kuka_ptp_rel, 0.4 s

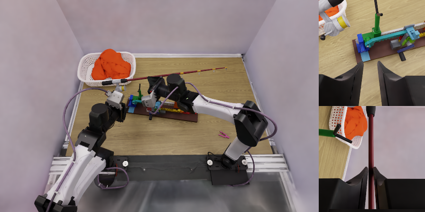R joints 49 95 65 16 -9 -92, 352 88 252, 51 83 -24, 14 20 97, 10. L joints -21 28 28 -19 3 2, 234 210 194, 86 -39 -32, -41 -91 -1, 26. Camera -183 49 938, 49 -1 -87, -1 -100 1

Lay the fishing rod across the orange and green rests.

R: PTP_REL {A1 2.77, A2 0.64, A3 -13.29, A4 19.09, A5 3.86, A6 -2.84}
R: GRIP(0.0)
L: GRIP(27.2)
